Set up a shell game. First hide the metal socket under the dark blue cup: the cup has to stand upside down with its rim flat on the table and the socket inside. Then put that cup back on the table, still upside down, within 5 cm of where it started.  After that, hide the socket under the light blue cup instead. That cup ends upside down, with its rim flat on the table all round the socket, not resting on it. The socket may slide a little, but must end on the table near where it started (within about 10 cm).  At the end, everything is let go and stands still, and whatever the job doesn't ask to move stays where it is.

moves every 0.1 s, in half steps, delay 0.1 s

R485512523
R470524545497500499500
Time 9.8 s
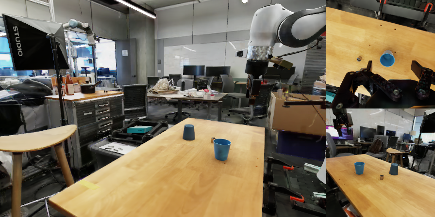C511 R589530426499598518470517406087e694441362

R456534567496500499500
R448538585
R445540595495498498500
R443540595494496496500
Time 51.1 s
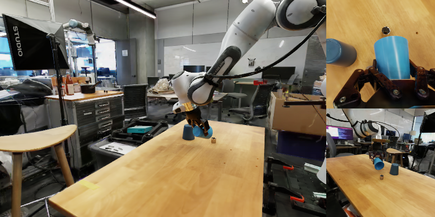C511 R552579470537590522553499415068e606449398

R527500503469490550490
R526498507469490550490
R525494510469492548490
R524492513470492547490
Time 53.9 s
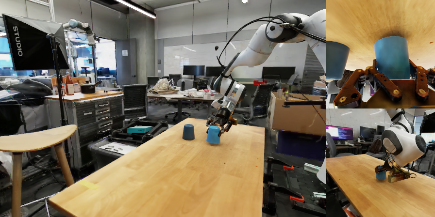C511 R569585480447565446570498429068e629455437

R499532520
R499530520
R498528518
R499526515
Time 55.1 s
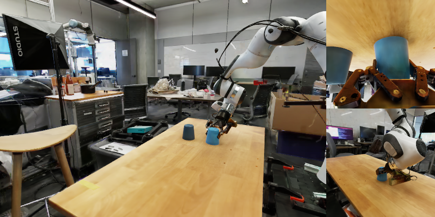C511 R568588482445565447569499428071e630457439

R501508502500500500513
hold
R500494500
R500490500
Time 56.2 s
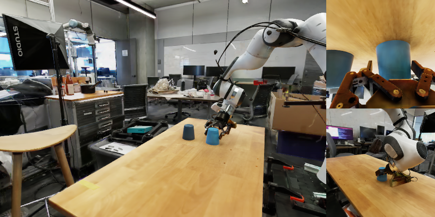C511 R568590483445565447569500428087e629458440

R550414537
R557396539
R551382535494498496500
R544376527494498496500
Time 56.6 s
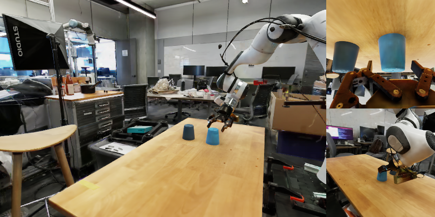C511 R574578489443564449568503427087e633454438

R528412511495498493500
R517452500495498493500
R512484491495496491500
R510504486493496492500
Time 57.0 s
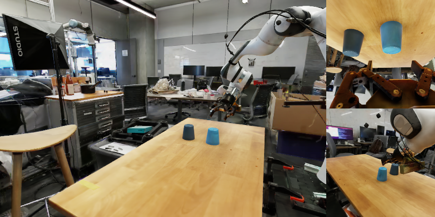C511 R577565493442564450568504427087e637449434

R510508486493496492500
R509508488493498492500
R505508492493498494500
R502508495
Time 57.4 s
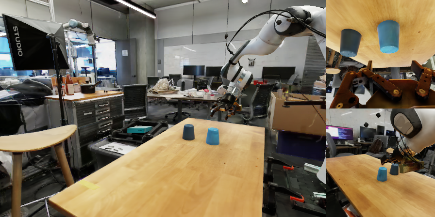C511 R578564492444564448569501428087e638449434

R500506500
R499504503
R498500505
R498498507
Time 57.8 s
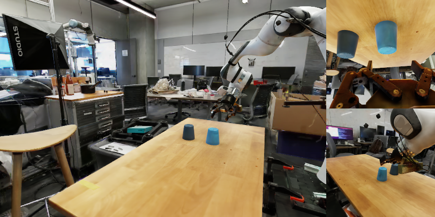C511 R578565491445564446569499428087e637449434

R498498507
R499500504
hold
hold
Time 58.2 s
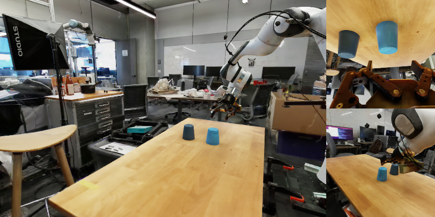C511 R578565492445565446569499428087e637449434

hold
hold
hold
hold
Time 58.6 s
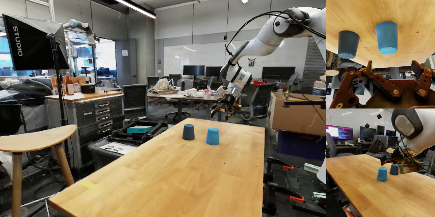C511 R578565492446564446569499428087e637449435

hold
hold
hold
hold
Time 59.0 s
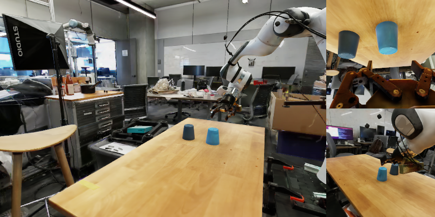C511 R578565492446564446569499428087e637449435

hold
hold
hold
hold
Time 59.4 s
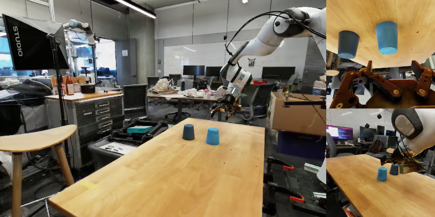C511 R578565492446564446569499428087e637449435

done
